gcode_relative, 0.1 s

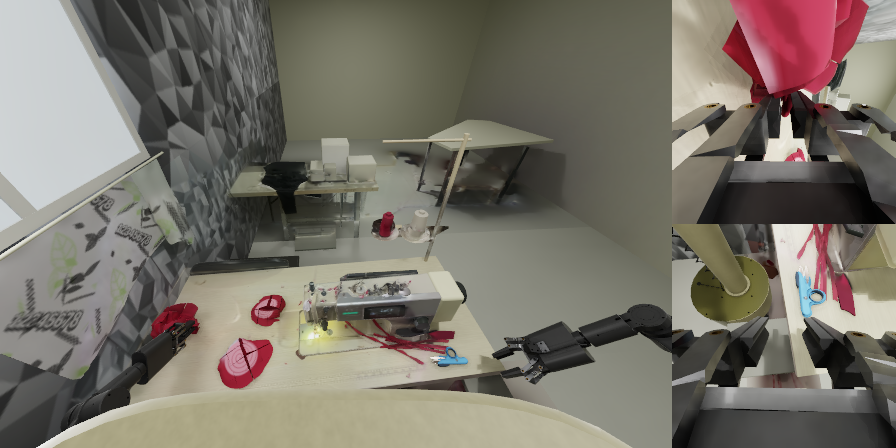R 394 -500 96, 3 57 -82, 100 -5 0, 39. L 537 533 49, 86 -4 -50, 50 -4 86, 10. Base. Camera 112 -1 844, 80 0 -61, 0 -100 0

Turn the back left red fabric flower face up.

T1 G91 G1 X-0.7 Y-0.2 Z-0.5 A-0.1 B0.1 C0.0 S38.2
T2 G91 G1 X-0.9 Y-0.2 Z-0.7 A-0.2 B-0.2 C0.0 S7.5
